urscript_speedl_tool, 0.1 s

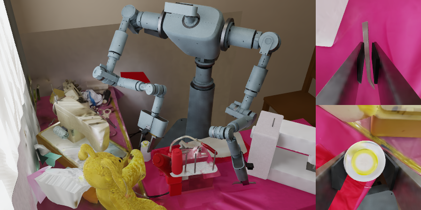R -62 1053 1162, -27 91 -31, -76 0 65, 49. L 412 1116 995, 37 93 -2, -6 0 -100, 12. Camera 1132, 0 56 83, 100 0 0

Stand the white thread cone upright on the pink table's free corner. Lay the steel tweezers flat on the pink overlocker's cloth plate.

speedl(in_tool([0.006, -0.009, -0.016, 0.02, 0.03, -0.01]), a=5) # right
rq_move(24) # right
speedl(in_tool([0.013, -0.037, -0.123, -0.13, -0.06, 0.20]), a=5) # left
rq_move(255) # left
